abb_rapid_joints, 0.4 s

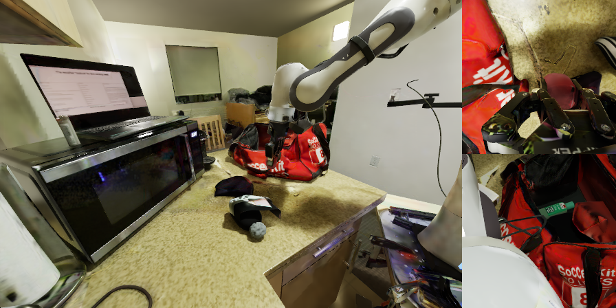R joints -11 -2 15 -132 4 137 6, 538 50 133, 11 5 -99, 6 100 6, 39. Camera 347 613 408, 54 -76 -37, -83 -55 -7
MoveAbsJ [-10.6,-1.6,15.1,-131.6,3.8,137.2,6.5], vmax, fine, tool0;
g_MoveTo 39.0;

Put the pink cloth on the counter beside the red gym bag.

MoveAbsJ [-10.3,4.8,15.3,-138.2,-0.3,151.7,11.4], vmax, fine, tool0;
g_MoveTo 0.0;
